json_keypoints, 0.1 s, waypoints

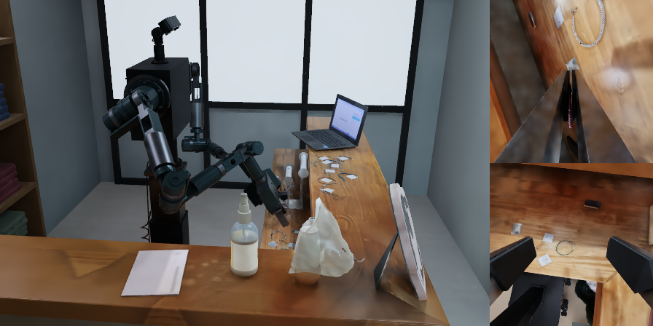R 492 -310 -43, 49 6 -87, 13 -99 0, 80. L 472 -80 -126, 64 -40 -66, -55 36 -76, 2. Camera 518 -1837 712, -10 93 -34, 99 10 0
{"right": {"points": [433.2, -317.3, 61.2, 485.7, -260.4, -43.2, 498.8, -359.5, -42.7]}, "left": {"points": [395.2, -31.8, -47.4, 466.1, -75.8, -134.4, 478.2, -83.6, -117.8]}}

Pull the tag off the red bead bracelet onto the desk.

{"right": {"points": [433.7, -317.1, 61.3, 485.7, -260.4, -43.5, 499.0, -359.5, -42.7]}, "left": {"points": [395.0, -33.5, -88.4, 466.1, -77.6, -175.0, 477.3, -84.5, -160.0]}}
